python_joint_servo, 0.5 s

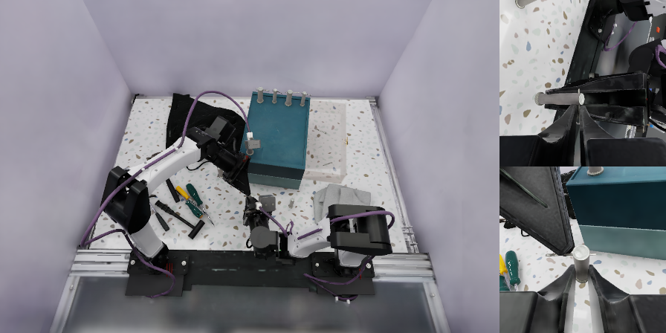R joints 87 94 28 60 75 17, 181 0 141, 98 19 -3, 18 -96 -20, 13. L joints -35 97 78 -52 55 4, 189 7 185, -31 -78 -54, -60 -28 75, 2. Camera -184 -15 979, 50 2 -87, 2 -100 -1
right.servo_j([1.510, 1.634, 0.491, 1.040, 1.313, 0.298])
right.gripper.move(0.013)
left.servo_j([-0.608, 1.687, 1.361, -0.912, 0.954, 0.070])
left.gripper.move(0.002)

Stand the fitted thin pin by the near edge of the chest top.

right.servo_j([1.511, 1.629, 0.490, 1.035, 1.313, 0.303])
right.gripper.move(0.000)
left.servo_j([-0.609, 1.686, 1.356, -0.905, 0.953, 0.066])
left.gripper.move(0.019)
